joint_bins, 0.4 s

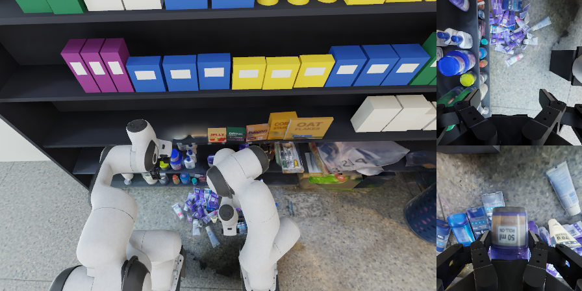R joints 36 30 -8 -155 -138 169 -57, 203 -118 -79, 15 -13 -98, 2 99 -13, 52. L joints 1 -42 0 -153 -1 112 44, 334 231 319, 2 -2 -100, -100 -3 -2, 85. Camera -165 -40 1250, 56 0 -83, -1 -100 0

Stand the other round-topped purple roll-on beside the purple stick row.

131 95 141 99 113 73 158 37 128 128 128 128 128 128 128 255
